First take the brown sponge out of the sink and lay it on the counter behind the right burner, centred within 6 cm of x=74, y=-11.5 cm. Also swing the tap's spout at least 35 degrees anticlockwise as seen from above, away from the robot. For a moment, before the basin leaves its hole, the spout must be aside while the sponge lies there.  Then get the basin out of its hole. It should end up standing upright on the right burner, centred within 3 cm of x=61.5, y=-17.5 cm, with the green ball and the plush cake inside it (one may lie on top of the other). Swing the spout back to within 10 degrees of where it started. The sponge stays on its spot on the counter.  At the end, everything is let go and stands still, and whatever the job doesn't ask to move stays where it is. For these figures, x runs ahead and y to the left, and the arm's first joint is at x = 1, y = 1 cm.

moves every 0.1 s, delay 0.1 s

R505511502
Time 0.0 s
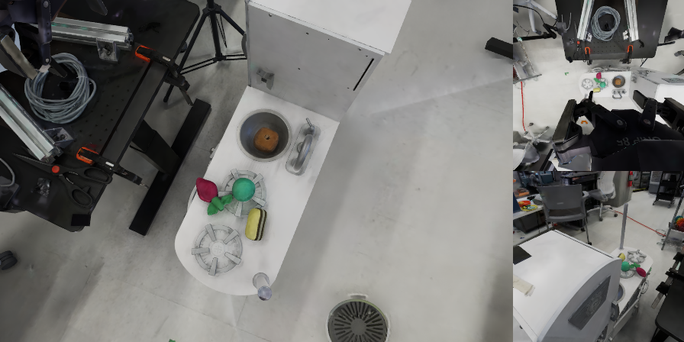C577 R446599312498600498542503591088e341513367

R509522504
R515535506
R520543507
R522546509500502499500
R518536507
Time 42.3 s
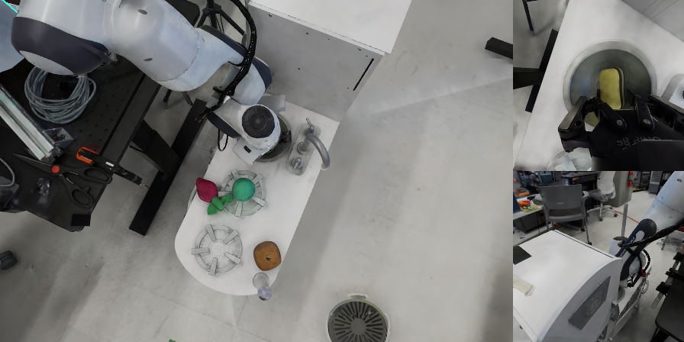C577 R507764331509598518600491503058e434610338

R501500503
hold
hold
hold
hold
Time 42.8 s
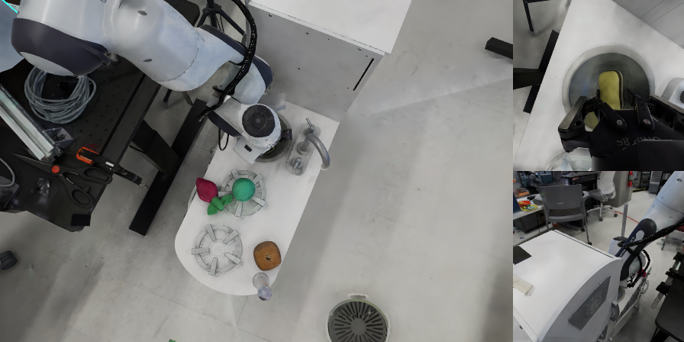C577 R507764332509598519599490505058e433610338

hold
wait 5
R499488498
R498476495
R495455490499493500530
R490437487497486500530
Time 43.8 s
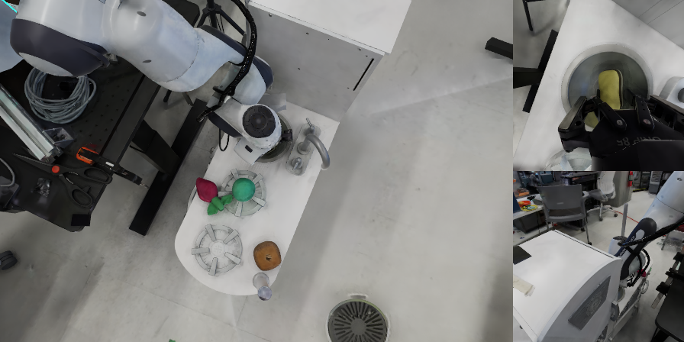C577 R508761331510598518599489506061e434606337

R484428484496480501527
R478426483495476502518
R472432481495474503510
R467439480494473504500
R464446476494473504500
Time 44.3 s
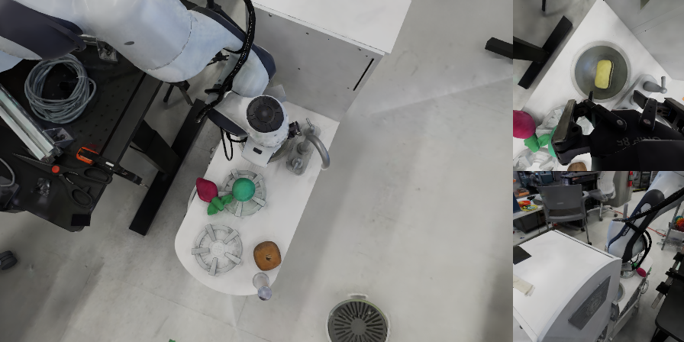C577 R509740324508599514593488535088e433588333

R464451473494472504500
R464456470494472504500
R464459467494473503500
R464464463494473503500
R464469461494473503500
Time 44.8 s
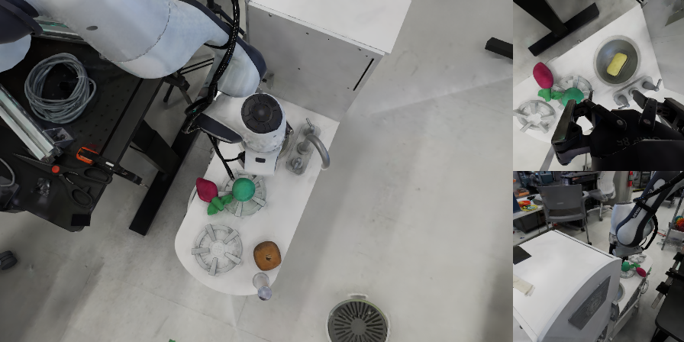C577 R504729313504600509577492563088e430576329

R470476472496481503500
R471481474497484503500
R474485476497485503500
R475487477497485503500
R477488478497487503500
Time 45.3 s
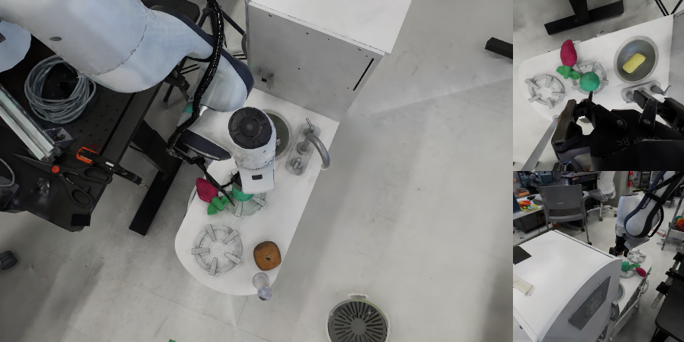C577 R497724300502600503558496581088e426571324

R480488485498491502500
R482488488498493502500
R483488490498495502500
R484489491498495502500
R484489491499496502500
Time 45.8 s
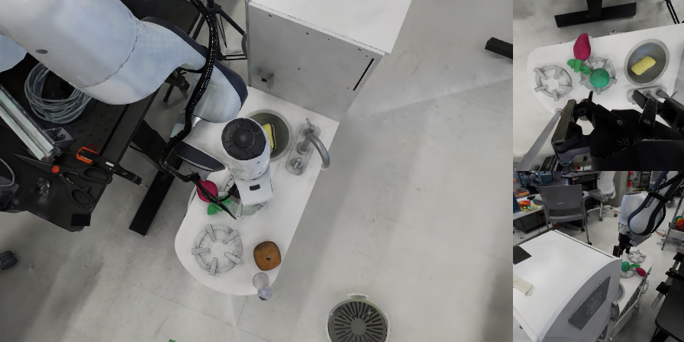C577 R494723294501600501550498586088e425570322

R485489491499496502500
R485489490499496502500
R485489490499496502500
R486489493499497502500
R487490496
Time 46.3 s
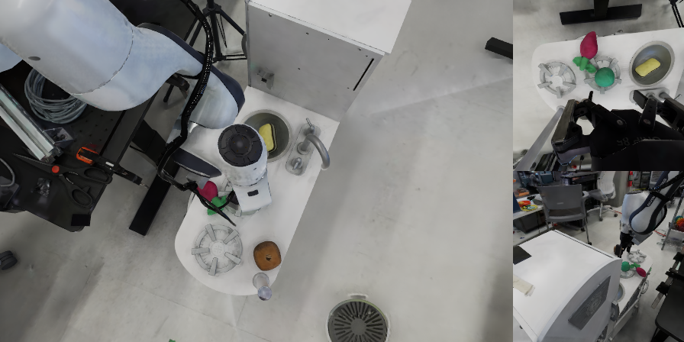C577 R493723291501600501547499588088e424570320

R489490498
R489490500
R489490500
R489490500
R490490500
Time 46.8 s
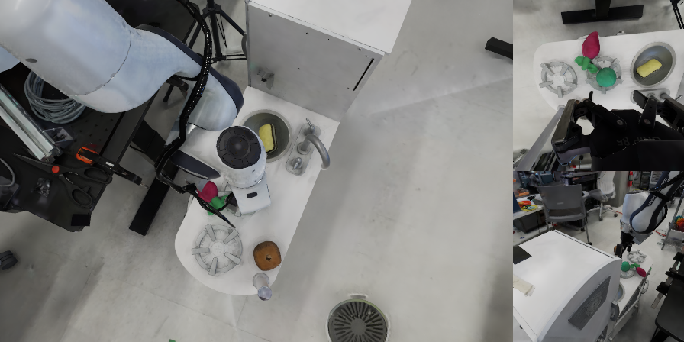C577 R492723290501600501546499589088e424569320

R492492500
R495495501
R498498501
hold
R501502501
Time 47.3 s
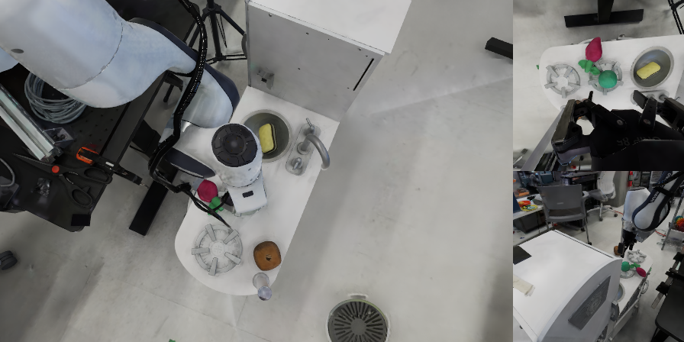C577 R490720290499600500545500589088e423567321

R502502500
R502502500
R502502499
R502502499
R502502499
R502502499
R502502499
R501511500500497499500
R500519500500494499500
R499534501500488499500
R501545499500483498500
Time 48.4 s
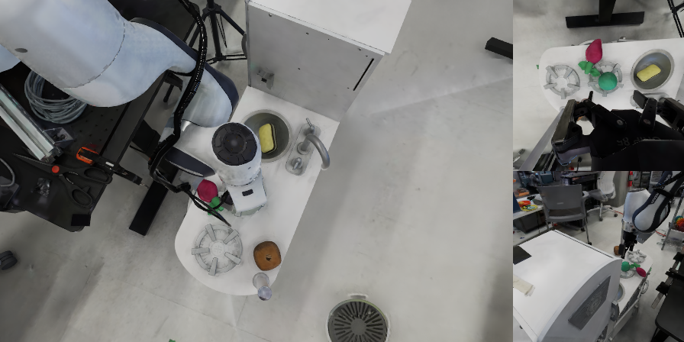C577 R488723291498600501541500591088e424569321

R504540497500486498500
R506542496500490497500
R509542495500494497500
R510538495499497496500
R511535495499498496500
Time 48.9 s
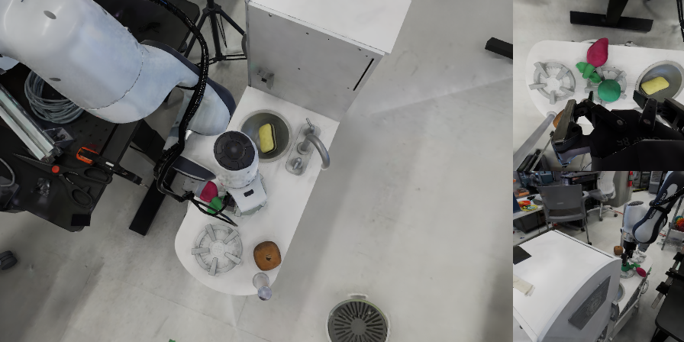C577 R486737292496600501531500595088e426579319

R510528494499498496500
R510523494499498497500
R509515494499498497500
R509510494499498497500
R508506495499498497460
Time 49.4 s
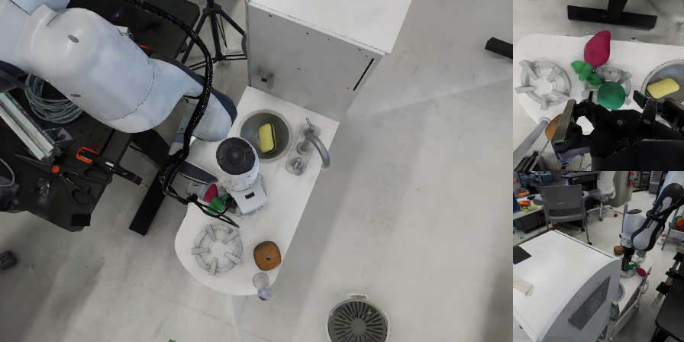C577 R487743292497600501531500595088e427586319

R507504495499498497460
R506504496499499497460
R505504496500499498460
R504505497500499498460
R503504498500499498460
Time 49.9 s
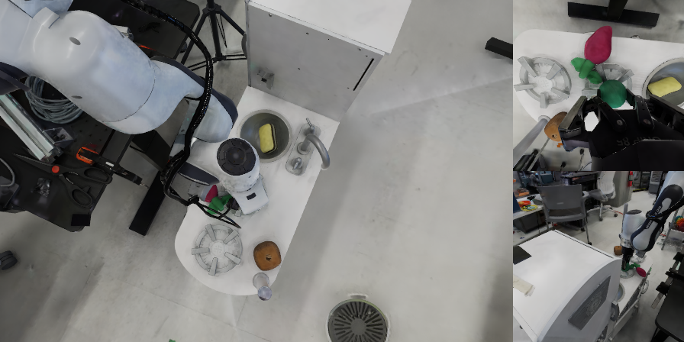C577 R488744291498600500530501595055e427587319

R502503500500500498460
R502502501501500499460
R502502501501500499460
R502502501
R502502501
R502502501
R502502501
R502497501
R502493501
R502486501
R502478501
R502470501
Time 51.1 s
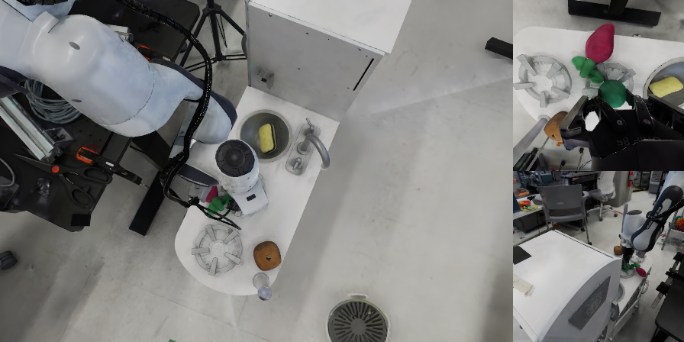C577 R489744291499600500529501596053e426587318

R501463502
R497467504
R493474507
R490482509
R489487510
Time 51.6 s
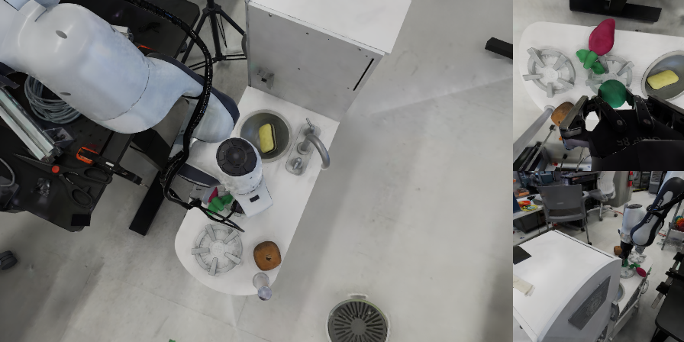C577 R492737288502600498529501596053e426582318

R489489510
R490490508
R492493506
R494496504
R496499502
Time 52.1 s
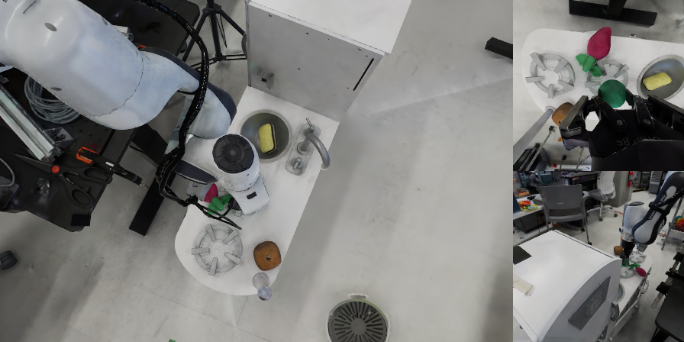C577 R489734291501600500529500596053e425579318

R498501501
R500502500
R501502499
R502502499
R502502499
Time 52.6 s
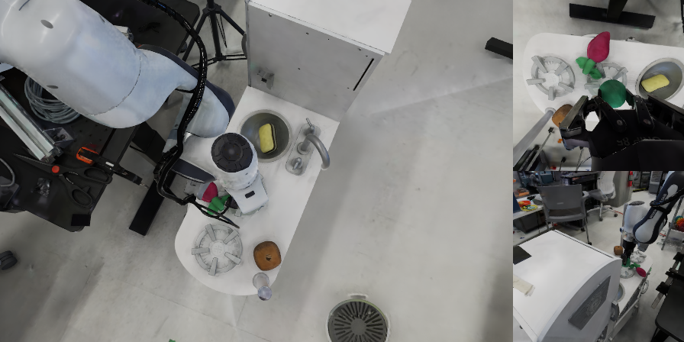C577 R488734291500600500529500596053e425578318

R502502499
R502502499
R502502499
R502502499
R502502499
R505504509500499500490
R506505520500498500490
R509508534499495500490
R509510543499493500490
R509511549499492500490
R505509535498495500490
